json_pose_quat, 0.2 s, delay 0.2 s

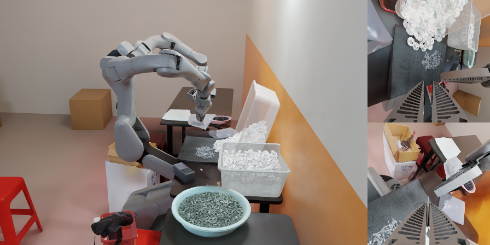R 395 104 152, -8 60 -79, 57 68 46, 3. L 382 168 147, 0 -73 -69, 5 -69 73, 18. Camera 492 -1764 819, -10 93 -34, 99 10 0
{"right": {"position": [0.395, 0.104, 0.152], "rotation": [0.132, -0.273, -0.906, -0.294], "gripper": 0.003}, "left": {"position": [0.382, 0.168, 0.147], "rotation": [0.396, 0.918, 0.022, -0.008], "gripper": 0.018}}

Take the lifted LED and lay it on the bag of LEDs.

{"right": {"rotation": [0.133, -0.274, -0.906, -0.294], "gripper": 0.000}, "left": {"position": [0.371, 0.149, 0.173], "rotation": [0.444, 0.895, 0.035, -0.018]}}
